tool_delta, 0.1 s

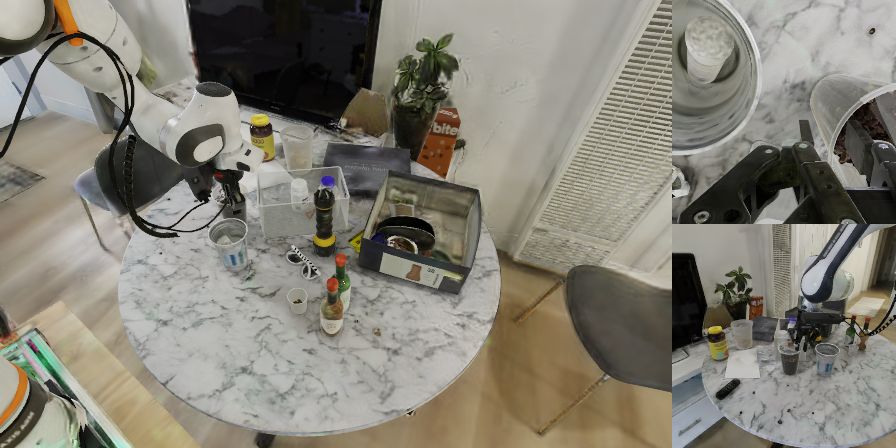R -264 648 729, -9 99 10, -51 -13 85, 31. Camera 762, 1 70 72, 100 -2 0

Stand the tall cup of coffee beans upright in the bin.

R495499502498497499501
